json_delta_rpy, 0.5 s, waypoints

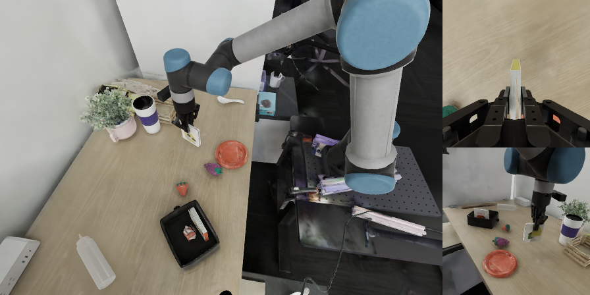R 620 -33 133, 0 0 -100, -50 -87 0, 13. Camera 427 506 766, 7 -58 -81, -99 -12 0

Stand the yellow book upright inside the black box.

{"arm": {"position": {"x": 15.6, "y": 203.4, "z": 30.0}, "rotation": {"roll": 0.0, "pitch": 0.6, "yaw": -10.6}, "grip": 0.00}}
